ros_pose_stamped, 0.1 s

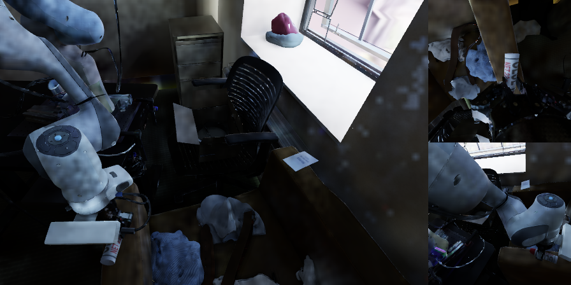R 257 -520 261, 0 0 -100, -100 -5 0, 33. Camera 541 -798 868, -3 73 -68, 100 5 0
pose: {position: {x: 0.2568, y: -0.5202, z: 0.2614}, orientation: {x: -0.725, y: 0.689, z: -0.002, w: 0.002}}
gripper: {position: 0.0333}

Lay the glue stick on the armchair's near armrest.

pose: {position: {x: 0.2566, y: -0.5204, z: 0.2430}, orientation: {x: -0.724, y: 0.689, z: 0.000, w: 0.001}}
gripper: {position: 0.0128}
